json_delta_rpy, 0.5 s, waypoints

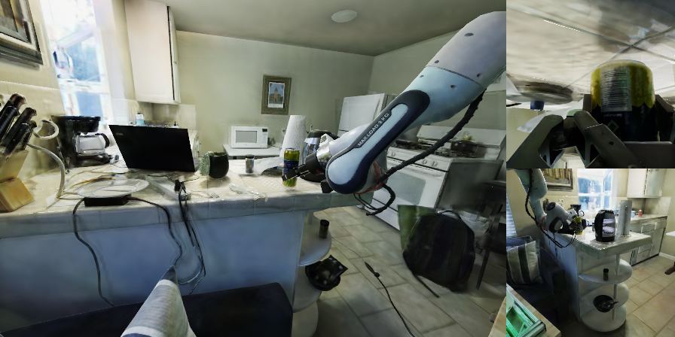R 674 127 57, 80 15 -58, -19 98 -2, 59. Camera 134 617 293, 82 -49 -28, -50 -86 4

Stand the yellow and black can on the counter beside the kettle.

{"arm": {"position": {"x": 19.9, "y": -2.0, "z": -12.7}, "rotation": {"roll": 1.6, "pitch": -0.1, "yaw": -1.0}, "grip": 0.21}}
